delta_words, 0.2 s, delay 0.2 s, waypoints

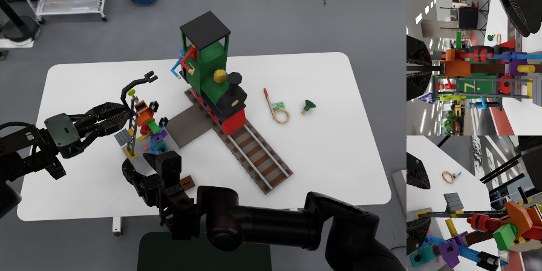R -196 703 227, -57 45 69, 81 40 42, 44. L -193 553 297, 78 26 57, -59 0 81, 8. Camera 856, -1 92 39, 100 1 0

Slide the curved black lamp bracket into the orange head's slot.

R right 1 tipaway 0 open 1 L right 7 away 6 tipaway 0 close 8
